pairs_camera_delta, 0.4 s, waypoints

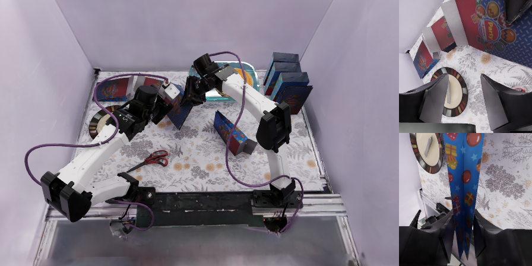R -61 -124 925, -63 20 75, 77 19 60, 25. L -174 -106 861, 17 -42 89, 70 69 19, 54. Camera 942, 1 -49 -87

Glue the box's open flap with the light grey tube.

R: position x=+0 y=-2 z=+6 rotation rx=+8.6 ry=-5.6 rz=-9.6 grip=-25 | L: position x=-42 y=+0 z=+35 rotation rx=-11.2 ry=+2.4 rz=+2.1 grip=-1
